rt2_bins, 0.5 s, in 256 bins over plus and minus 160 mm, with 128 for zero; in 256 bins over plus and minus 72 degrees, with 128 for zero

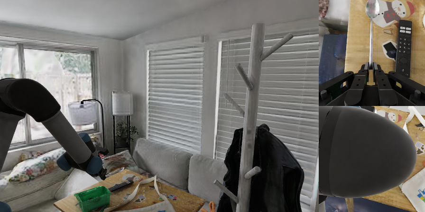R 526 276 64, 43 7 -90, 15 -99 0, 8. Camera -35 -736 632, 70 70 -14, 71 -71 1

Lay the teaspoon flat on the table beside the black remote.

0 128 128 121 128 128 128 189
